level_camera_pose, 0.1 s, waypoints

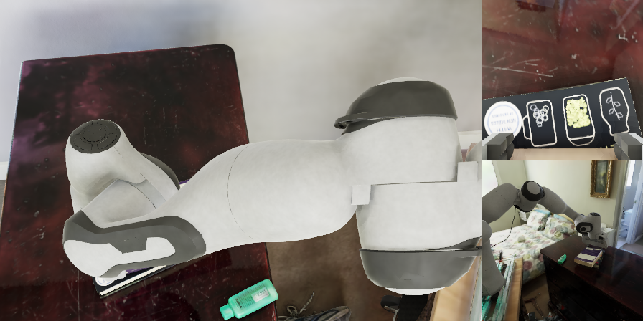R -236 925 499, -13 99 -4, -31 0 95, 78. Camera 978, 0 81 59, 100 0 0
R441731375487599496469500595078

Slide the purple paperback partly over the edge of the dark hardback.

R440732373487599496466500594078
